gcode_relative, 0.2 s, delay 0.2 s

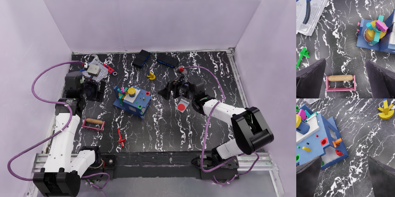R 342 -52 155, 61 73 -30, 61 -68 -40, 77. L 285 283 240, 79 -16 -59, -26 -96 -9, 66. Camera -178 29 962, 50 1 -87, -1 -100 -1

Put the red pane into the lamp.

T1 G91 G1 X2.6 Y-4.2 Z-7.5 A-1.0 B4.5 C-3.5 S78.4
T2 G91 G1 X-13.2 Y9.8 Z-10.0 A-0.3 B2.9 C1.2 S66.0
